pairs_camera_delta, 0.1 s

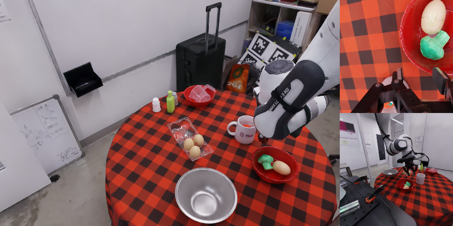R 364 90 856, 23 62 75, -61 69 -39, 49. Camera 750, -4 -77 -63

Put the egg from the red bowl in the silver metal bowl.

position x=+15 y=+29 z=-12 rotation rx=+5.7 ry=+5.8 rz=-0.3 grip=+14
